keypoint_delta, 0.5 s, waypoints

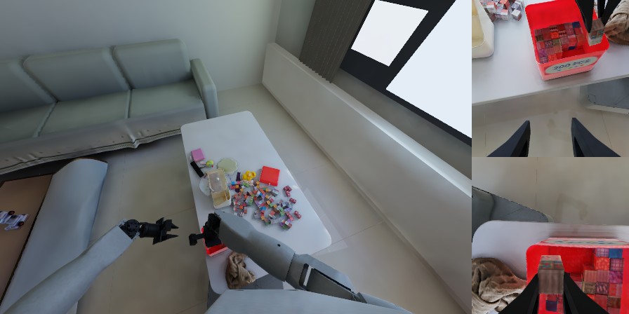R -141 895 133, -26 92 -29, -36 18 92, 19. L -302 843 176, 67 74 10, 14 0 -99, 36. Base. Camera 1059, 0 80 61, 100 1 0

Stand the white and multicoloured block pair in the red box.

R501521502500503509505500496 L500500500501500495500500504 B500500500
